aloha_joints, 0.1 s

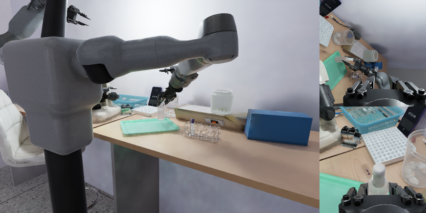R joints 60 17 -101 110 75 -27 -29, 494 -149 97, 34 64 -69, 88 -48 -1, 40. L joints 115 14 -137 -90 126 34 -87, 369 231 541, 32 -86 -41, 8 -40 91, 32. Camera -453 -680 336, 85 48 -22, 49 -87 0
[2.013, 0.248, -2.387, -1.568, 2.204, 0.601, -1.525, 0.36, 1.046, 0.294, -1.755, 1.919, 1.313, -0.465, -0.508, 0.45]

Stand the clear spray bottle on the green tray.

[2.013, 0.248, -2.387, -1.568, 2.204, 0.601, -1.525, 0.36, 1.031, 0.298, -1.763, 1.918, 1.308, -0.449, -0.499, 0.00]
